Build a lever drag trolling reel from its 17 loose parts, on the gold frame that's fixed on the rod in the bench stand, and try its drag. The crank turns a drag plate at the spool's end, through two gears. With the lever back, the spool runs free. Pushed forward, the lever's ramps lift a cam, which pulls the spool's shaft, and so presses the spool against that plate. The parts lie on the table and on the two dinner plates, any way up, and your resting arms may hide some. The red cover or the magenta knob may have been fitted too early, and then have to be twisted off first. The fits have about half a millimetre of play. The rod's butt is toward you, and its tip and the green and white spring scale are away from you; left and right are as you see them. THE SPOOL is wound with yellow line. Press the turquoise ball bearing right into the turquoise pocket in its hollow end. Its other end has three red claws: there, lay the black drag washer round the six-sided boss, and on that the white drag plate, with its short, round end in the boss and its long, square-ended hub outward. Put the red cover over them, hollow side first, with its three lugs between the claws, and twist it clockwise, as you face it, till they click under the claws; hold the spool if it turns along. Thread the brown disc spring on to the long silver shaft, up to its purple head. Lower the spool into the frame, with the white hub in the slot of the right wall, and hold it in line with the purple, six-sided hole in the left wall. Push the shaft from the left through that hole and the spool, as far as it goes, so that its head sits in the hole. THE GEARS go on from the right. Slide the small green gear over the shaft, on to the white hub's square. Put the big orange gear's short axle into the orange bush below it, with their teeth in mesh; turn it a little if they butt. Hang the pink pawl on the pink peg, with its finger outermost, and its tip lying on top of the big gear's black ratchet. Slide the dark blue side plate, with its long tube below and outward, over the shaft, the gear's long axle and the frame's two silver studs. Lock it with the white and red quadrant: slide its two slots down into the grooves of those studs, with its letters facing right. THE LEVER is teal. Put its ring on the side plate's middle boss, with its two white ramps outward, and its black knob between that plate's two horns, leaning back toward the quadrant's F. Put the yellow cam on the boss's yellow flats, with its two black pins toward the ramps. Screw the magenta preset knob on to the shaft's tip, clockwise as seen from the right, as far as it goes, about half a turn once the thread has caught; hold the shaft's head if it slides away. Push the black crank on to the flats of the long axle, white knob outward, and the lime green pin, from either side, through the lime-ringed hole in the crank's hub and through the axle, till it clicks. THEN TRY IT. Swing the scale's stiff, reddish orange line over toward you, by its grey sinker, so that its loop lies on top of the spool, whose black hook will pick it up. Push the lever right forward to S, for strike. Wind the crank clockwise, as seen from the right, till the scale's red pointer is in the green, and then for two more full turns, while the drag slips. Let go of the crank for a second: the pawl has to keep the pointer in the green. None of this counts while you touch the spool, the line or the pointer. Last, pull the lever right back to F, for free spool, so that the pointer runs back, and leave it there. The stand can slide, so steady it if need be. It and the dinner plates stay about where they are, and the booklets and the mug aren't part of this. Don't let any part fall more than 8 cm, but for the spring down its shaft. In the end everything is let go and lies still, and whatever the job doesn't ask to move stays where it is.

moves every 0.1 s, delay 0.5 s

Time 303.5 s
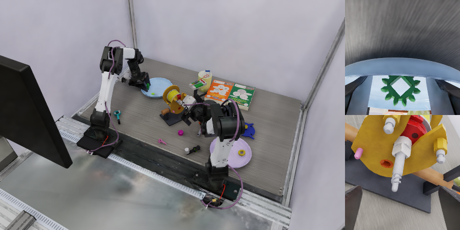C544 R516724494440513579562447557086 L463756574520597489522506597057

L501494500503502499500
L501495501
L502496502
L501498501
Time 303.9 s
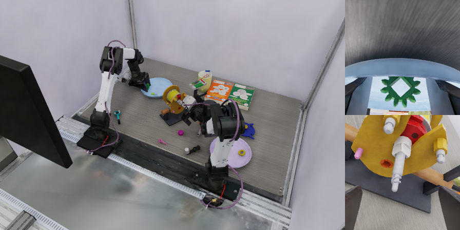C544 R516724494440513579562447557086 L463756574521597490523505597057

hold
hold
hold
L501500499499500500460
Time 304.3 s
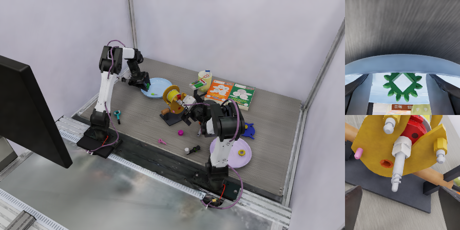C544 R516724494440513579562447557086 L463755574521597492525502597057

L500500500499500500460
L500500500499500500460
L500500500499500500462
L501500499499500500462
L501500499499500500462
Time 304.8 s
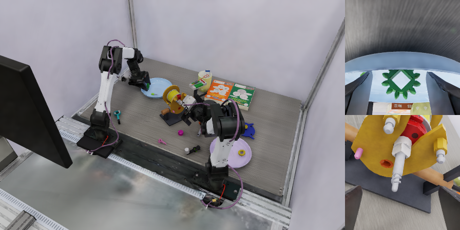C544 R516724494440513579562447557086 L464754574521597493525502597047

hold
hold
hold
hold
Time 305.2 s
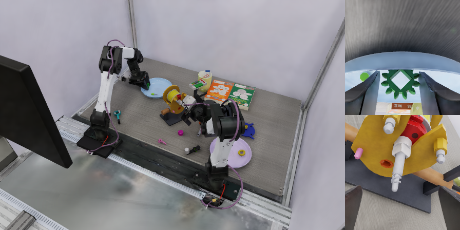C544 R516724494440513579562447557086 L463754574521597493525502597040

L501500502
hold
hold
L500503500
L500503499
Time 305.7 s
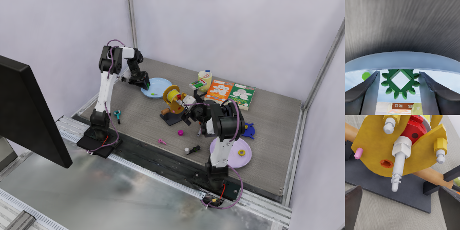C544 R516724494440513579562447557086 L463754574521597492525503597040

L500503499
L500503499
L500503499
L500503499
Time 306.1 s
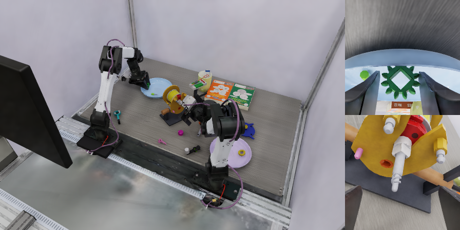C544 R516724494440513579562447557086 L464754574521597492525502597040

L500503499
L500503499
L500502499
L500502499
L500502499
L500502500
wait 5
R501499493495502506467 L502486497
R503498486491504512467 L503472494500501499490
R505496481489505515475 L510460491502504498490
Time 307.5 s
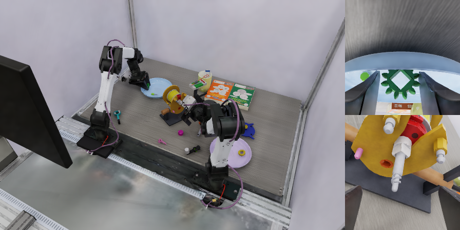C544 R516724494440513579562447557086 L464754574521597492525503597040

R507498479487506516500 L515448490505506496490
R507502481487506515500 L521441490509507495490
R509506483486506515500 L526438485511510493490
R510507484485506515500 L528439483512511492490
R511506485486506515500 L529444480512512492490
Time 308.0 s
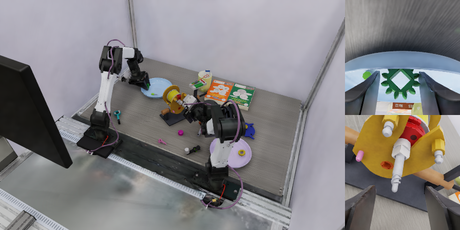C544 R516721492440511579566452557054 L463753573521597490525505597040

R510504485486505515500 L529451476511512492490
R509505485487504516500 L529456473510512493490
R509506486486504516500 L529459471510512493490
R509506487486504516500 L530460472511513492490
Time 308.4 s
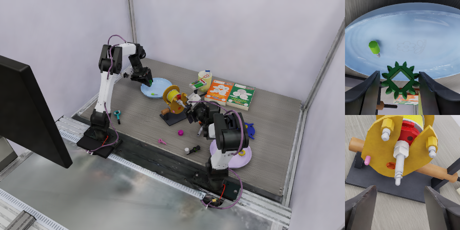C544 R518718487442509581574465557053 L471741569525597494531498595040

R508505488486503516500 L530461472511513492490
R508504489487503516500 L531461474512513491490
R504507491489501512500 L522470484511510493490
R504507492489501512500 L523471483511510492490
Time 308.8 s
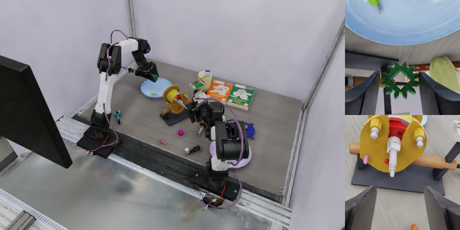C544 R523714485447507585582478553053 L481729563531595498541488590040

R506505493489501512500 L525471482512511492490
R510502494489502514500 L530468478513513491490
R507501495491502511500 L524470483512510492490
R505498497492501512500 L527469481513511490490
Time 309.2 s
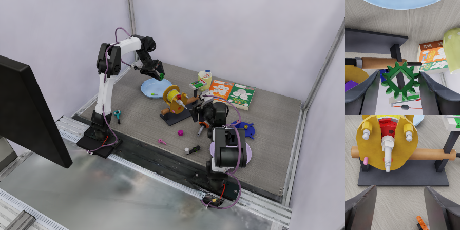C544 R527712483451506587587493550053 L491720554536593500550480584040

R506496499492501512500 L527470482513511490490
R510493500492502514500 L532469479515513489490
R514489503492503515500 L536468476516514488490
R514487504492503515500 L539468472516515487490
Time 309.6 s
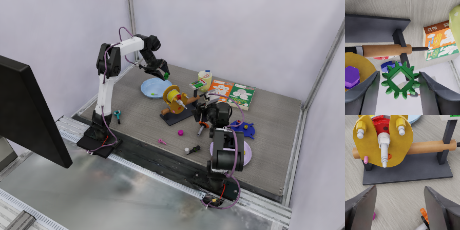C544 R530712482454507588589505546053 L499715548541591502557473577040

R513488505492503515500 L537468474516515487490
R514490506491503515500 L537470476516514487490
R514492507490503516500 L537472477517514486490
R515493507490502516500 L537473477517514486490
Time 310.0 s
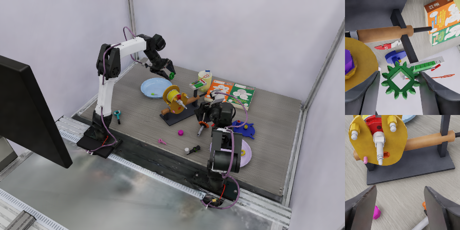C544 R534712482456508590589517542053 L507710542546589504563464569040

R517491509491503515500 L537474476517515486490
R518491511492503515500 L538474476517515485490
R517491511493503513500 L537476478517514485490
R519491514493503514500 L538480477517514485490
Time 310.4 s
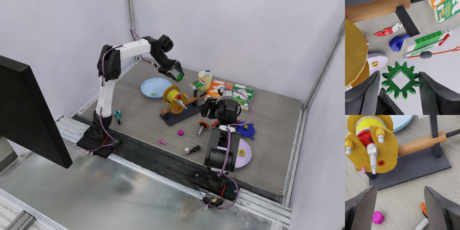C544 R540708484460507592588530536053 L519706532554584505568453556040

R521490515493503514500 L539484476517514485490
R521490516493503514500 L538487478516514486490
R513493510494501510500 L539493478515513487490
R504496505496500507500 L539500479514513488490
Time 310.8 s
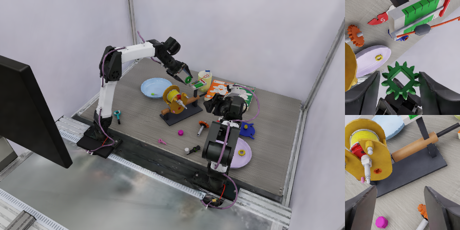C544 R547706487465508593586543529053 L530703523562579504571442541040

R499499501497499504500 L537505480513512489490
R498499500498499503500 L528503487511509491490
R499499500498499503500 L524502491510507491490
R499499501499499502500 L521501494510506492490
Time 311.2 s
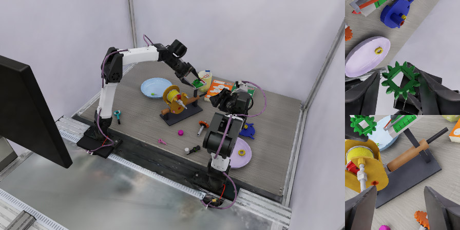C544 R554703492469509595582553522053 L540699512569572503569432525040

L521502493509506492490
R500498501 L519503494509505493490
L517502493508505493490
L515499495508504493490
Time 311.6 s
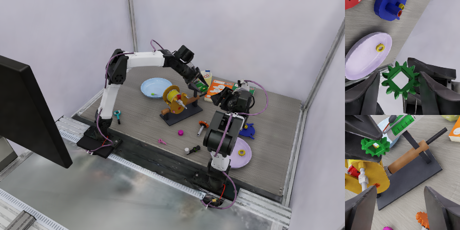C544 R554703492468510594580555521053 L549702504573569499568428514040

L514498498508503493490
L513500498507503493490
L513501498507503494490
L512501498507503494490
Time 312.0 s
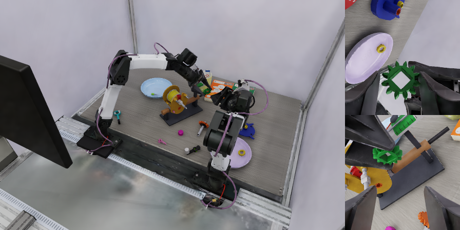C544 R554703492467510594580556522053 L552705501574567497567426508040

L510499499506502494490
L509497501506502494490
L507496502506501495490
L506496503505501495490
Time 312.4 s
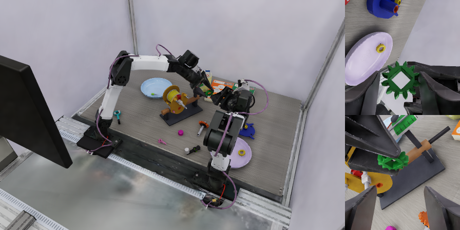C544 R553703492467510594579557522053 L555705499576565497565424505040

L506496503505501495490
L506496503505501495490
L506497502504501496490
L504498502503500497490
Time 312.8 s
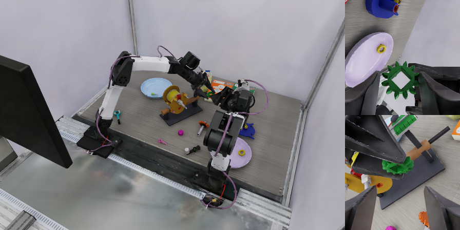C544 R554703492467510594579557522053 L556706499576565496565424503040

L503498501502500498490
hold
hold
hold
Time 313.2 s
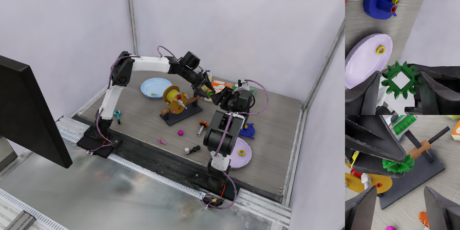C544 R554703492467510594579557522053 L557705499578563497563422501040

hold
hold
R499500508500501500500
R498500515500503500500
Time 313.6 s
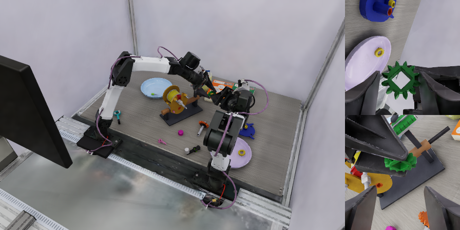C544 R554703492467510594579557522053 L557705499579561498561421499040

R499500515
R496498516
R496495516502503499500
R496494517503502499500
R497493513503502498500
R497494511503502498500
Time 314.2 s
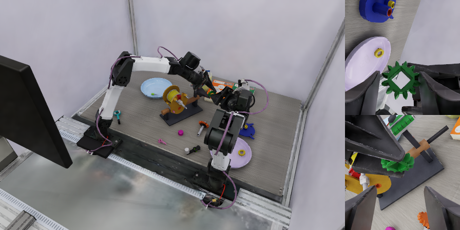C544 R554705494468512594579558520053 L558705499579561498561421499040

R496494510503501498500
R494494512
R494495512
R494495512
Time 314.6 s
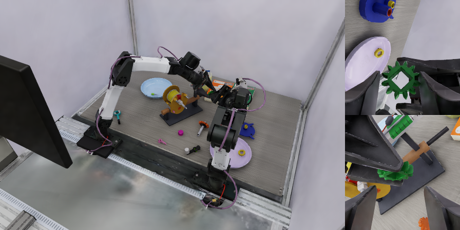C544 R553705497468513594579559519053 L558705499579561498561421499040

R496494509
R498493507503501499500
R499492505503501499500
R499492504503501499500
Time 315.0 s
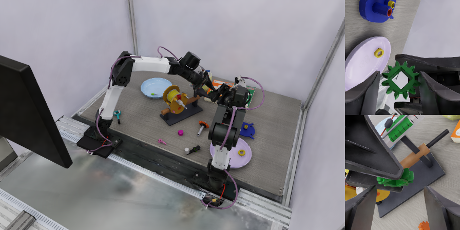C544 R552706500469513594579558518053 L558705499579561498561421499040

R498493504
R498494504
R498494503
R499495502
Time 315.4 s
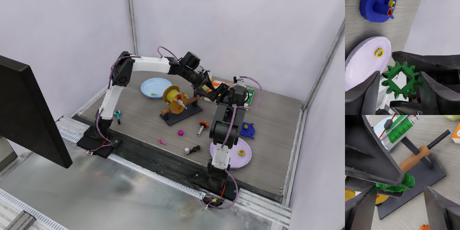C544 R551706501469513594579558518053 L557705499579562498562421499040

R500497501
hold
hold
hold
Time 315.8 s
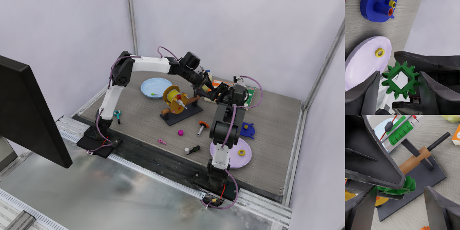C544 R551705502469512594580558518053 L557705499579562498562421499040

hold
hold
R500500500500499500460
R499500500500499500460
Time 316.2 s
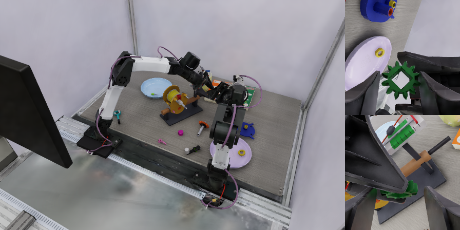C544 R551704502470511595580557519053 L557705499579562498562421499040

R500500500500500500460
R500500500500500500462
R500500500500499500462
R499500500500499500462
hold
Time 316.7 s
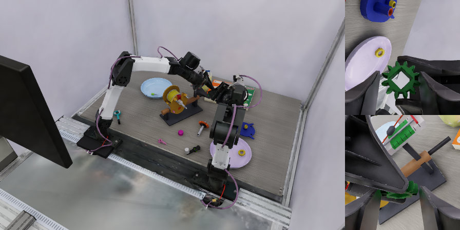C544 R551704502470511595580557519040 L557705499579562498562421499040

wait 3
L500499500500500500520
L500499500500500500520
L500499500500500500519
hold
R500502499
R500502499
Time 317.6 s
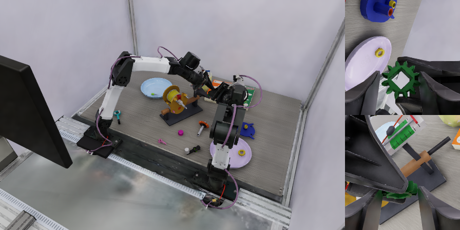C544 R551704502470511595580557519040 L557705499579562498562421499040

R500502499
hold
hold
hold
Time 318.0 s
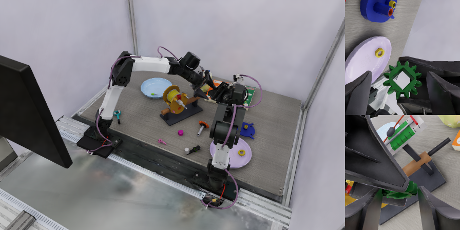C544 R551704502470511595580557519040 L557705499579562498562421499058

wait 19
R493502490498499502490
R486505481497497503490
R479506471496496505490 L489496500500500501500
R473503466496494506490 L478492501499500503500
R467505463495492507490 L471489502499499504500
R464508462494490508490 L464488501499499506500
R466509464494491508490 L462491503498499507500
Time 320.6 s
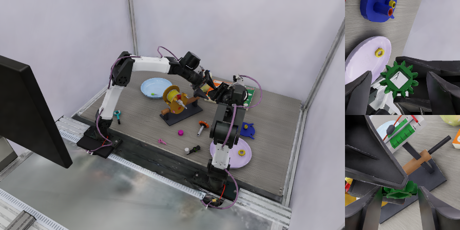C544 R550706501469512594579558518040 L557705499579562498562421499058

R466509465494489508490 L457496508498498511500
R465508467495488509490 L452500511497497514500
R464508468495487509490 L448501513496497516500
R466510475495486509490 L447495515496495516482
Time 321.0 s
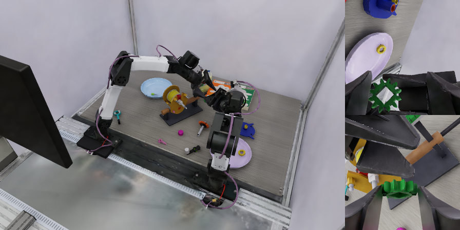C544 R542707491464512593576562521040 L553702499577564498564423500058

R470509481495486509490 L447488516497495515482
R473508487496486509490 L448483517498494514486
R480504492498489507490 L458488511499496511500
R485506501497489507490 L457492513499495513500
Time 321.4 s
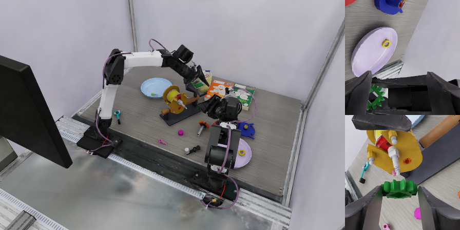C544 R533709481454511588569568527040 L543701503571571499571429505058

R489508510495489508490 L455495514498494515500
R490511515494489508490 L454495517498493516500
R493507523495490507490 L450499522497490519500
R494497530499492505490 L448506522496489522500
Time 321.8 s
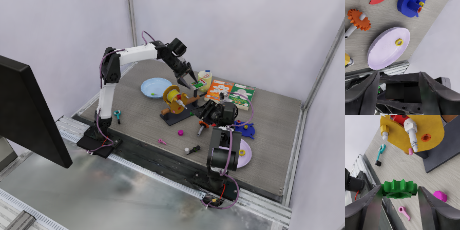C544 R525713476443512582559575530040 L531697509562578501578438512041

R495487528504493503490 L457512515496492520500
R492490528504494502490 L459522515494491523500
R489493527503494502490 L459529515493490525500
R490492522503495502490 L460534518492488527500
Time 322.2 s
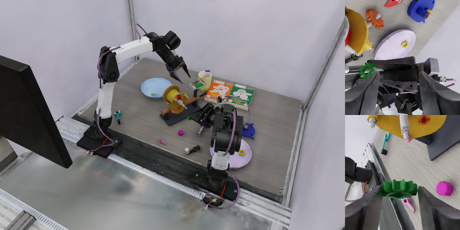C544 R522722478437516576550583524040 L522693514556583503581445518041

R493490515504496501490 L460537519492486528500
R496488507505498500490 L465542515492486528500
R496488505505498500490 L472543510492487526500
R496489505504498500490 L477537505493489522500
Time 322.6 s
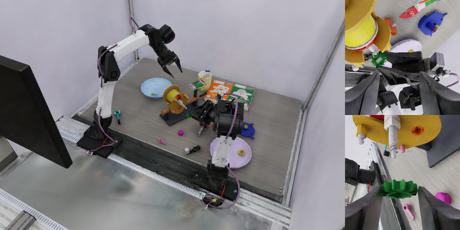C544 R521723486432515572545586524040 L511692521542591506586458528041

R496490505503498500490 L482532503494490518500
R497492504 L485527501496492515500
R498494503 L488524500496493513500
R499498501 L489524499496494513500
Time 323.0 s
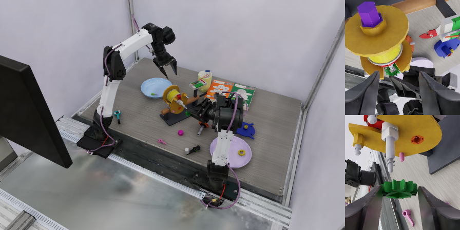C544 R520723489431514571544586525040 L504702527522598505590478539041

L489524499496495512500
L489523499496495512500
L489521498496496511500
L489521497496496511500
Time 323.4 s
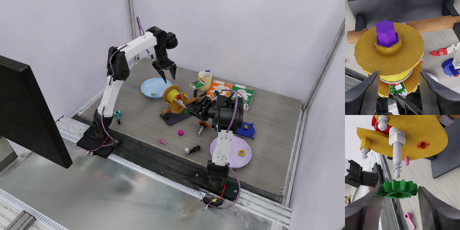C544 R520721490430512570543585528040 L502708529512599504589488545041

L490520496496496511500
L490518495496497510500
L490515495497498510500
L489513495497498509500
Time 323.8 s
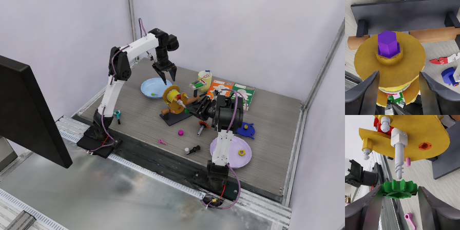C544 R519721490430512570543585529040 L501712530507600503587492548041

L489512495497498508500
L489511496497498508500
L489511496497498508500
L490510496497499507500
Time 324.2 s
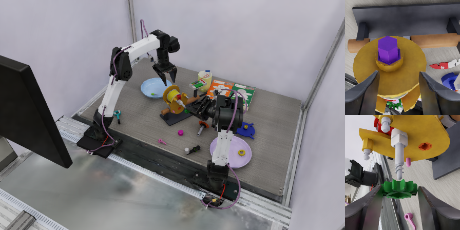C544 R519721490430512570543585529040 L501714530504600502587495550041

L493508496498499505500
L495505497498500503500
L497503497
L498502498
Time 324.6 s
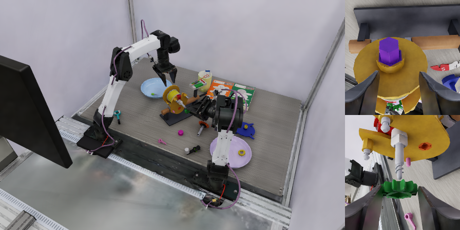C544 R519721490430512570543585529040 L500715530502600502586497550041

L499502499
hold
hold
hold
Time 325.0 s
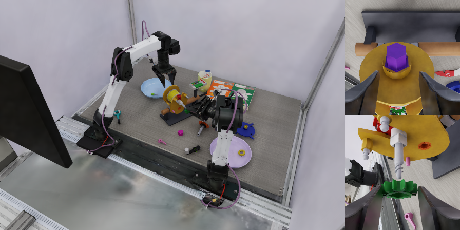C544 R519721490430512570543586528040 L498717529498600501586502551041

hold
hold
hold
hold
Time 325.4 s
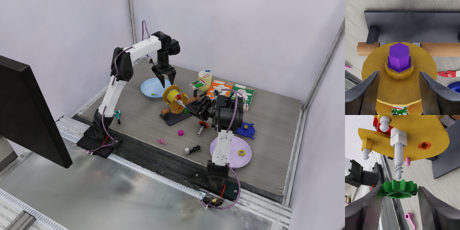C544 R519721490430512570543586528040 L498717529497600500586503551041

hold
L503506502501500499500
L505513503502500498500
L505513504502500498500
L507510505503500496500
L508504506505500495500
L507505505504500495500
L505502504504500496500
L505497503504500495500
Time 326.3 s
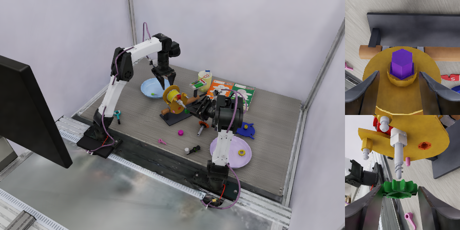C544 R519721490430512570543586528040 L497722528494600497586507551041

L505495503504500495500
L503495502504500496500
L503494502504500496500
L504491502504500495500
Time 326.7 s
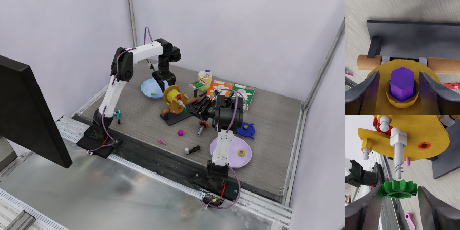C544 R519721490430512570543586528040 L497728528493600496586508551041

L504488502505500495500
L505486503505500495500
L505484503505500495500
L505483503505500495500
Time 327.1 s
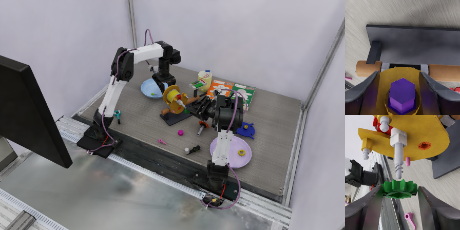C544 R519721490430512570543586528040 L497731528492600496586509551041

L505483503505500495500
L504485503505500495500
L503488503504500496500
L502495502
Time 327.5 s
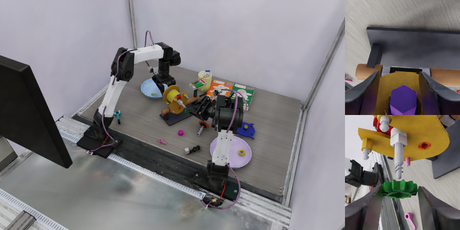C544 R519721490430512570543586528040 L497732528492600495586510551041

L500502501
L500506501
L499506500
L499505500
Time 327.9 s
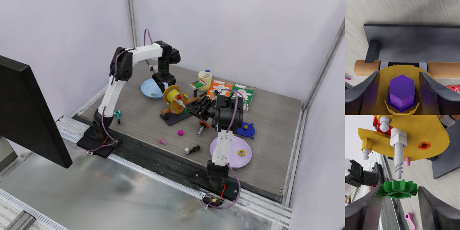C544 R519721490430512570543586528040 L498727528497600500586503551041

L499505499
L499505499
L499505499
L500504499
